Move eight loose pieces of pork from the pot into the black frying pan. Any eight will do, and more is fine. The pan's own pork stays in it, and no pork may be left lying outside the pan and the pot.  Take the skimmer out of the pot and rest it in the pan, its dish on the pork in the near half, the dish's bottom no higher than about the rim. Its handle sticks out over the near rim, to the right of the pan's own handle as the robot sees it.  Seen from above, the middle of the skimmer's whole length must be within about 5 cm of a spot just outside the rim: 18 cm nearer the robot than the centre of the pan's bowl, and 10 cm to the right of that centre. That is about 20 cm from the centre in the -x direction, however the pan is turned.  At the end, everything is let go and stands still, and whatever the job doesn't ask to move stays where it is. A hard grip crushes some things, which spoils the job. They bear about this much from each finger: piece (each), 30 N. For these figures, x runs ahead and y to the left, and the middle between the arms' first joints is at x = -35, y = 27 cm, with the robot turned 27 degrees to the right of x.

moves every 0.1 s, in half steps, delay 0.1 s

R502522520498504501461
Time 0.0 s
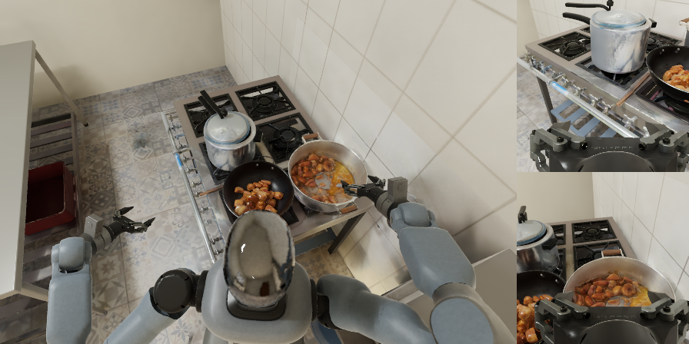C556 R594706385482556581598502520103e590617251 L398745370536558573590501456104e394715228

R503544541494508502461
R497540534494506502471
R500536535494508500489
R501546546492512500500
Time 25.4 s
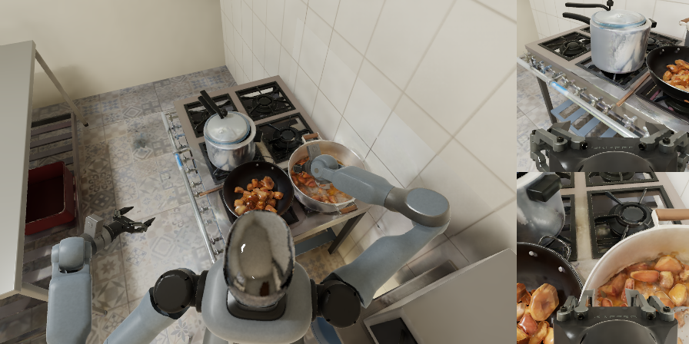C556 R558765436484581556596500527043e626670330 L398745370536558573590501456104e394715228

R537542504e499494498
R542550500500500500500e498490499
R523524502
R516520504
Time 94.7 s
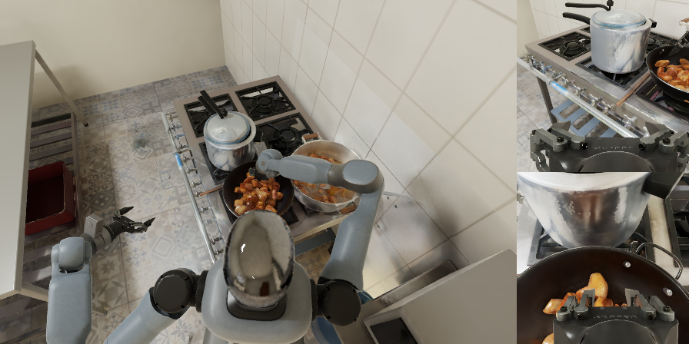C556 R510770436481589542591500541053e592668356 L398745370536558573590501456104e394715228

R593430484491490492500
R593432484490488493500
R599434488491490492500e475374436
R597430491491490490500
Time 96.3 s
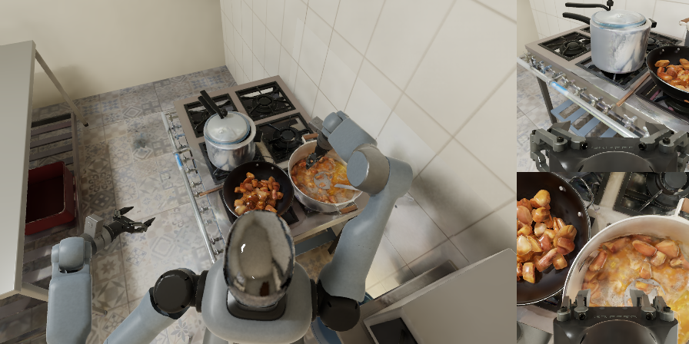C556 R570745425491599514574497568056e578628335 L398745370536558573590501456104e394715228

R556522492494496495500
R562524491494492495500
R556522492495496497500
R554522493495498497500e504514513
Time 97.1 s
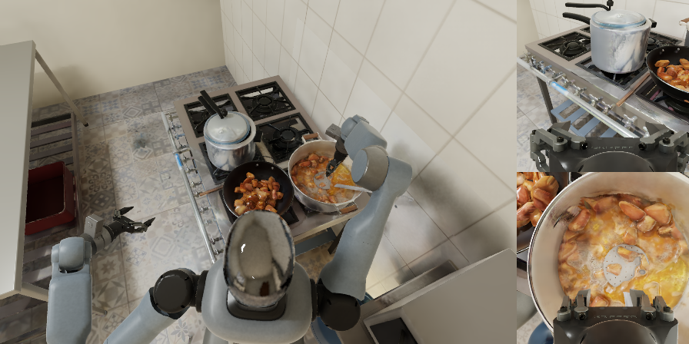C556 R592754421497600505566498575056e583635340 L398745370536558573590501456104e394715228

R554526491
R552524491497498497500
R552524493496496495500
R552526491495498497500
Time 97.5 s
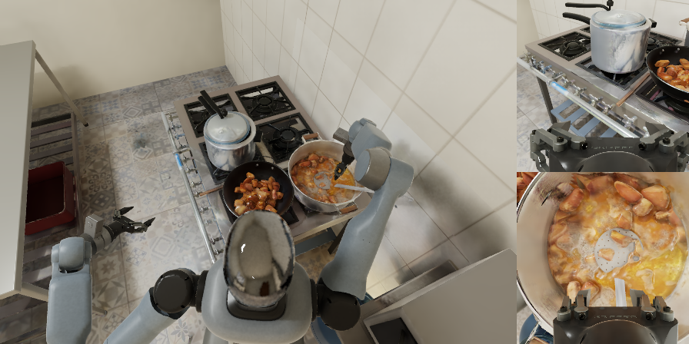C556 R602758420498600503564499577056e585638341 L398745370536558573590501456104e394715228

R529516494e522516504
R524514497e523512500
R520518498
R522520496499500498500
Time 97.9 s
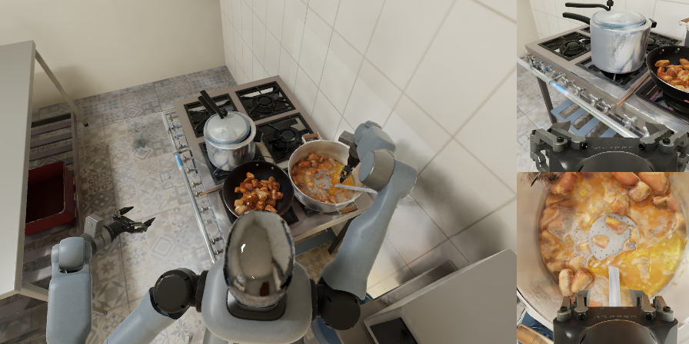C556 R609762419499600501563500577056e589641343 L398745370536558573590501456104e394715228

R518516497
R516512498
R518512497
R517512495
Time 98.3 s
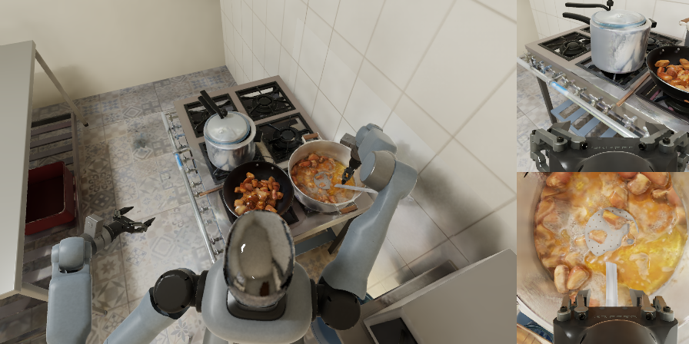C556 R611764419499600501563499578056e590643343 L398745370536558573590501456104e394715228

R515512496498500499500
R516512498
R510508499e514508498
R506504498e513502496
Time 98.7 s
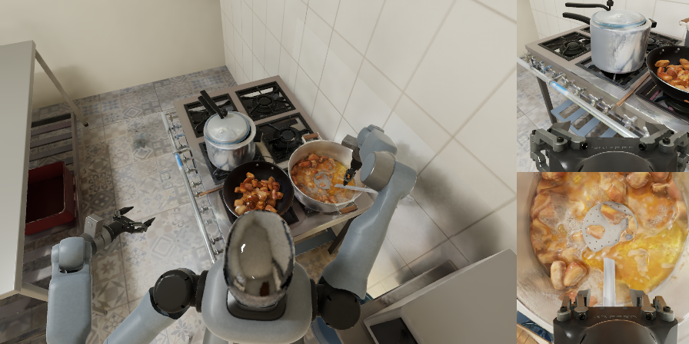C556 R614766418501600500563500578056e591644344 L398745370536558573590501456104e394715228

hold
hold
hold
R500522500
R498540501
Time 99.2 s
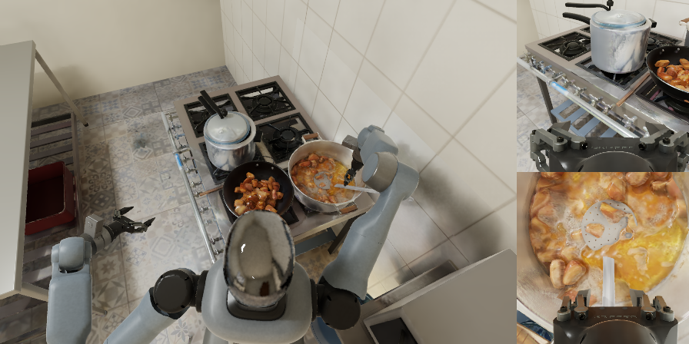C556 R614768419501600501563499578056e593645344 L398745370536558573590501456104e394715228

R495544497
R497536497
R498528499
R499524498
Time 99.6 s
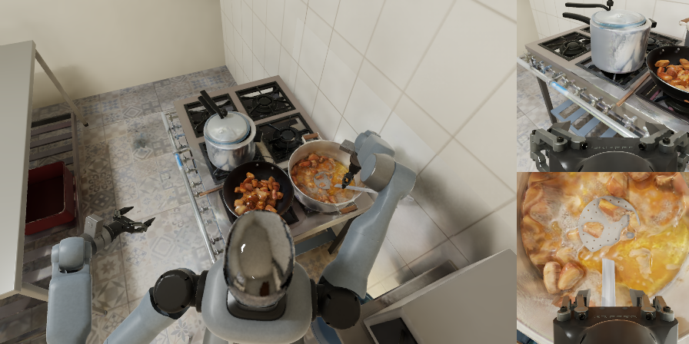C556 R613774418501600500563499578056e593648346 L398745370536558573590501456104e394715228

R498518499
R500516500
R500516500
R500516500500502500500
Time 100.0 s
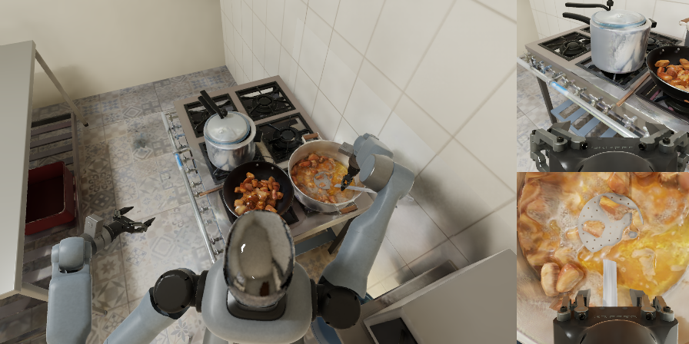C556 R613778418501600500563500578056e594650347 L398745370536558573590501456104e394715228

R500514500
R500508500
R500504500501502502460
R500502500501502502460
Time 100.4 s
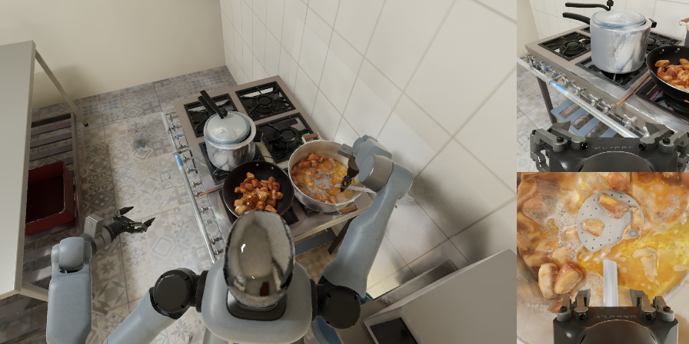C556 R613780418500600500563500577045e594651348 L398745370536558573590501456104e394715228

R500502500500500500460
R500500500500500500474
R500500500500500500481
R500500500500500500481
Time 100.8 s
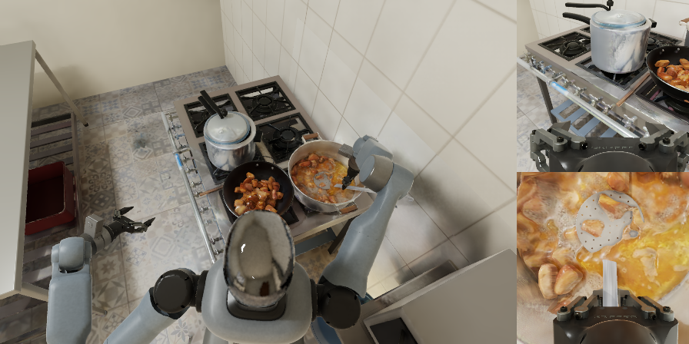C556 R613780418500600500564500577020e594651348 L398745370536558573590501456104e394715228

R500500500500500500481
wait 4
R502480499
R505462496
R501434496
R495420489
R467412480504504501490
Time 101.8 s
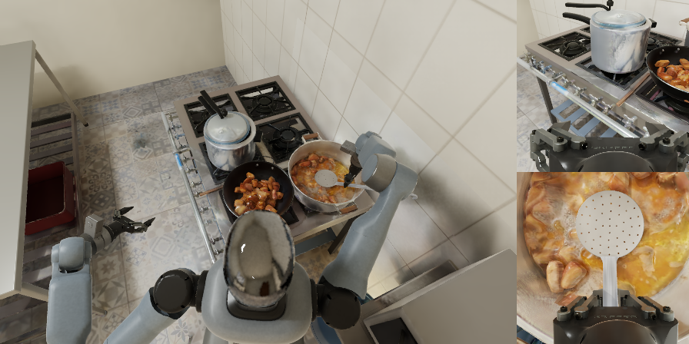C556 R613772417500600500564500577020e593646344 L398745370536558573590501456104e394715228

R446412472507508502490
R433434469506508505490
R434456473506508505490
R450474477504506505490e475464472
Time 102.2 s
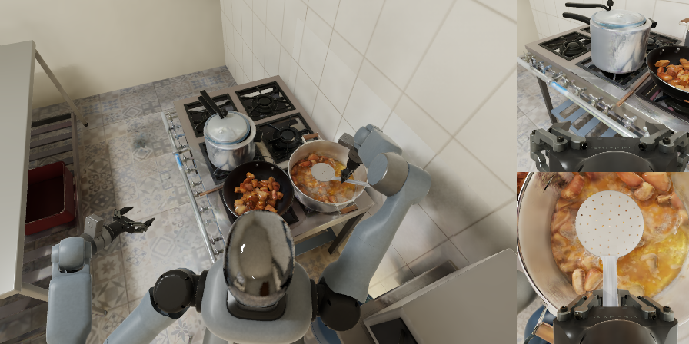C556 R603757412498600504568498573020e590633334 L398745370536558573590501456104e394715228

R450476479504506505490e471464473
R447478476505508503490
R454482478505506503490
R448488478505506503490
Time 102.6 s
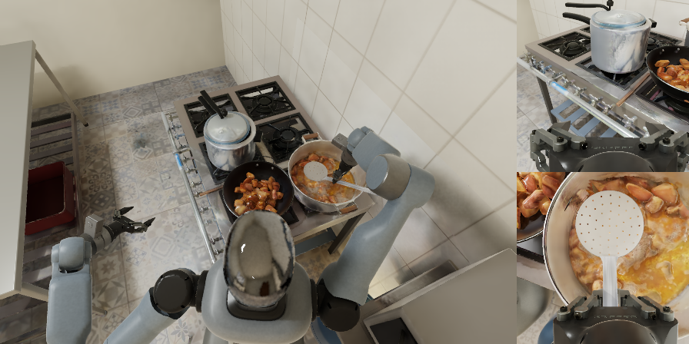C556 R592752408495600508572498569020e586626328 L398745370536558573590501456104e394715228

R441490475507510504490e475472470
R446492478506506505490e472476477
R451500475503506503490
R443504475506510505490
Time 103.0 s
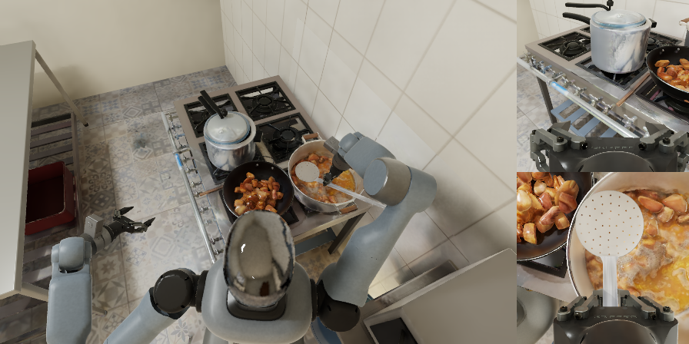C556 R581751404493599513576497564020e582621323 L398745370536558573590501456104e394715228

R448502478506506505490
R449506475506506505490
R441510475507510504490
R447510476504506505490
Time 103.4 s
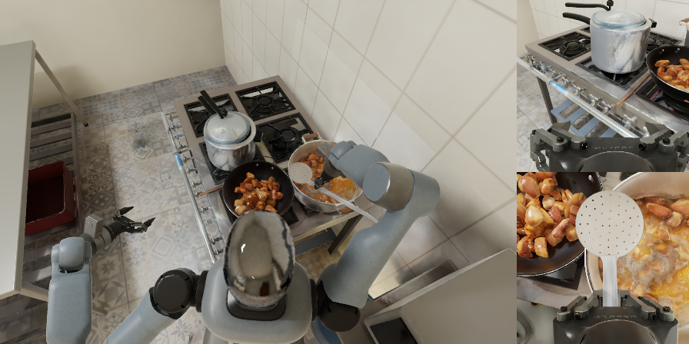C556 R570752400490598518581497558020e581618319 L398745370536558573590501456104e394715228

R449512475504506505490
R442514479507510504490
R447514476505506503490
R451518475505506503490e519502494
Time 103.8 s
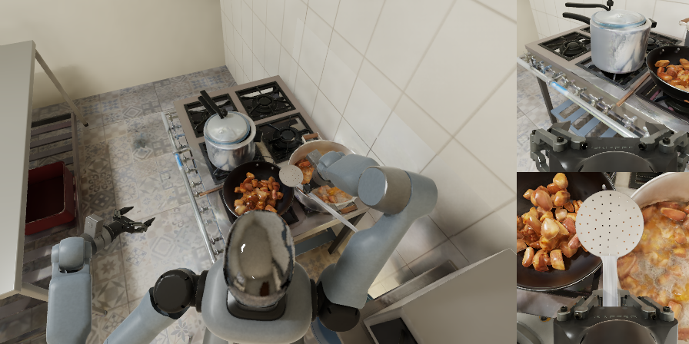C556 R558755395488597523585498553020e578617317 L398745370536558573590501456104e394715228

R443520477507510504490e529508498
R445518476504506507490
R451522475502504506490
R446526478506508505490
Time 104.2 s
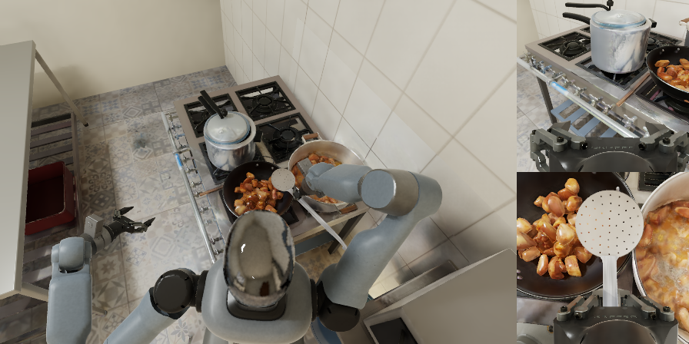C556 R549758392487595528588498547020e581618317 L398745370536558573590501456104e394715228

R452524476503504503490e535520519
R455528475502504501490e549530527
R444532481506508505490
R449530475502504506490
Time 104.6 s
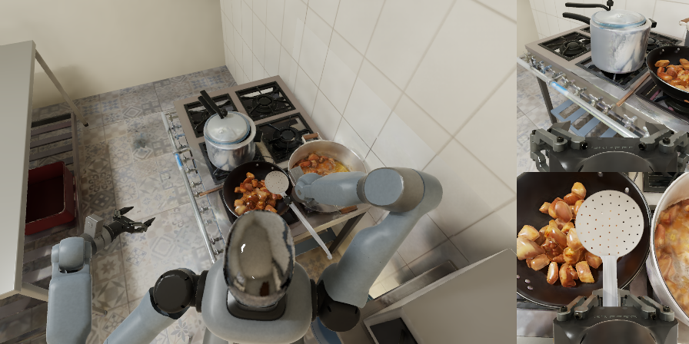C556 R540764389487594533591498542020e584621322 L398745370536558573590501456104e394715228

R460532476501502502490e521532538
R460532484502504501490e530542546
R454534478502502506490
R473520487
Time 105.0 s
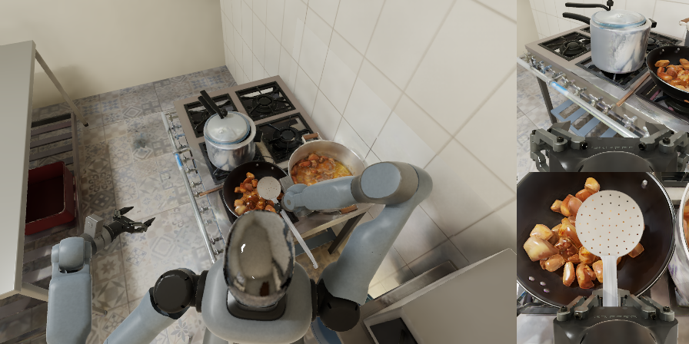C556 R531770385486593535592499539020e586627330 L398745370536558573590501456104e394715228

R485518490e531536527
R486520496e540546530
R483522492
R484514496
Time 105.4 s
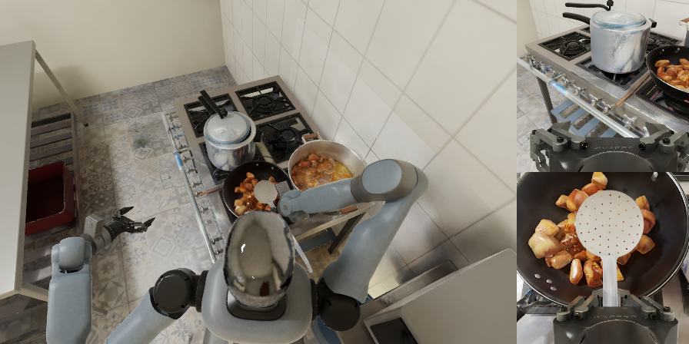C556 R528775383486593535592500539020e590634335 L398745370536558573590501456104e394715228

R489512499e523532521
R490510501e533538520
R489510499
R487508499
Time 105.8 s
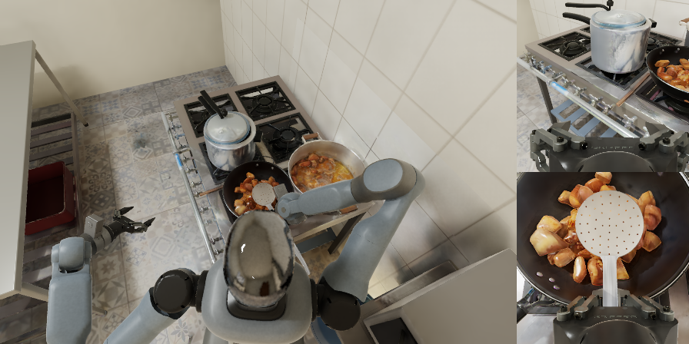C556 R526778382486593535592500539020e593639339 L398745370536558573590501456104e394715228

R490510501
R494506500e515522510
R497502497e519520507
R499502496
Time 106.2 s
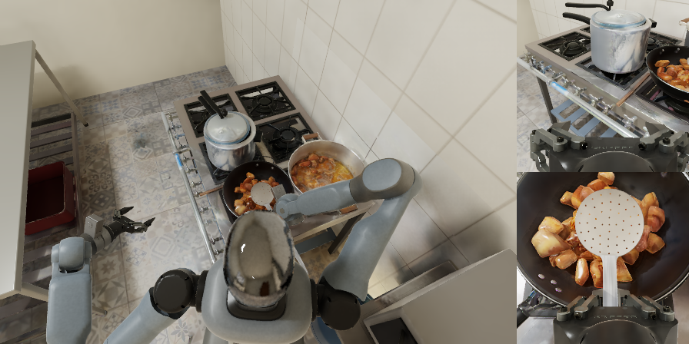C556 R525779383485592536592500539020e594642341 L398745370536558573590501456104e394715228

hold
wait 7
R499502498500502500526
R499502498500502500526
R500500500500500500522
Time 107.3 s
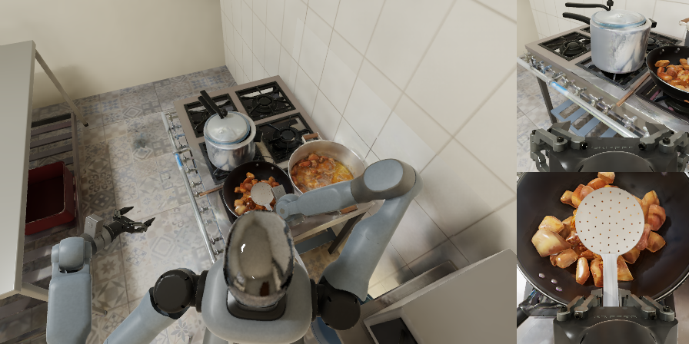C556 R524780382485593535592500539038e595643341 L398745370536558573590501456104e394715228

R500494508502500499507
R500496506
R500496506
R499498504
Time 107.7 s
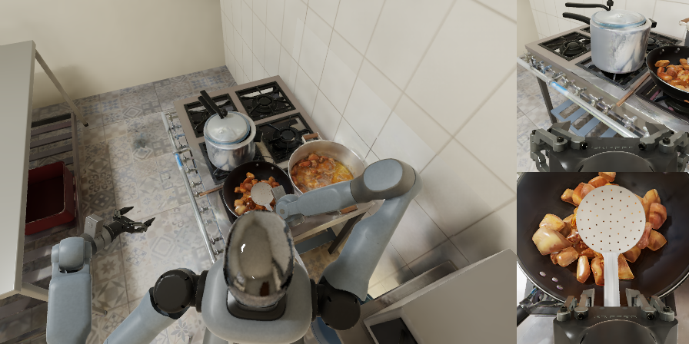C556 R524780382485593535592500539045e595643341 L398745370536558573590501456104e394715228

hold
R501480498
R503462495
R500442494
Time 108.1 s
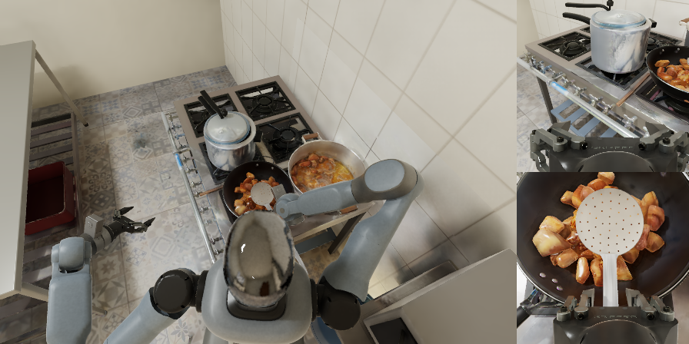C556 R525777382486593535592500539045e596641339 L398745370536558573590501456104e394715228

R502432491e538478452
R502420493e542478444
R501414489
R499446496
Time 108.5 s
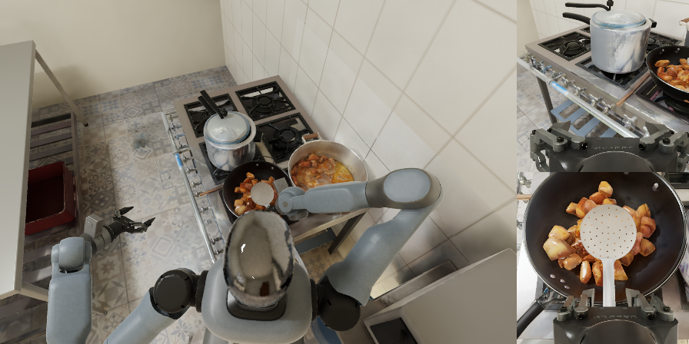C556 R526763380486593535592500539045e601636330 L398745370536558573590501456104e394715228

R498484501
R501502498
hold
hold
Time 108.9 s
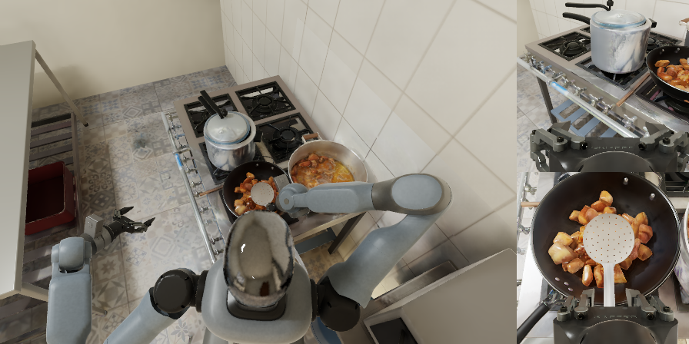C556 R525758380485592536592500539045e603634326 L398745370536558573590501456104e394715228

hold
hold
hold
hold
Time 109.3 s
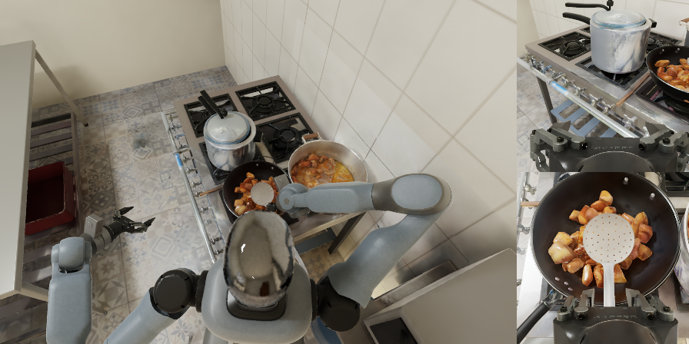C556 R525758380485592536592500539045e603634326 L398745370536558573590501456104e394715228

hold
hold
hold
hold
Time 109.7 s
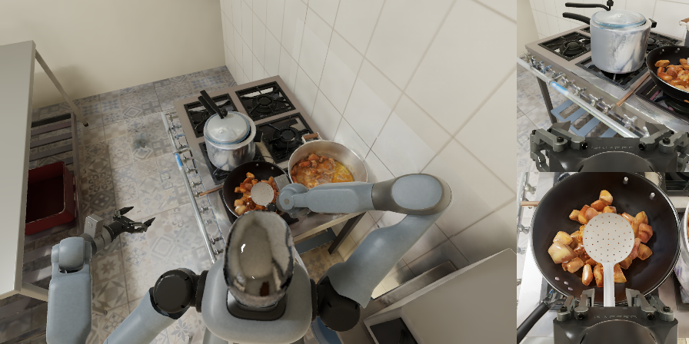C556 R525758380485592536592500539045e603634326 L398745370536558573590501456104e394715228

hold
hold
hold
hold
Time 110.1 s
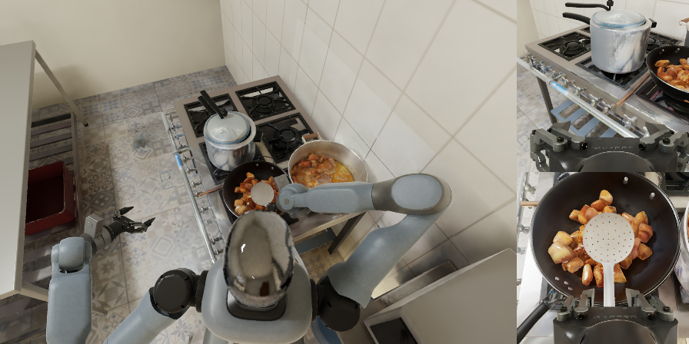C556 R525758380485592536592500539045e603634326 L398745370536558573590501456104e394715228

done
